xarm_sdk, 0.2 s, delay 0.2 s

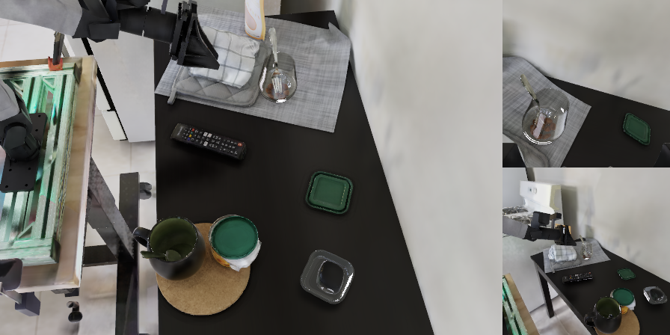R 425 86 182, 94 -9 -33, 3 -94 35, 41. Camera 448 -585 880, 4 51 -86, 100 -8 0
arm.set_servo_cartesian([424.9, 85.7, 181.5, 133.1, -61.2, 45.1])
arm.set_gripper_position(469)

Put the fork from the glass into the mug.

arm.set_servo_cartesian([449.5, 142.7, 175.8, 128.3, -59.2, 45.5])
arm.set_gripper_position(461)
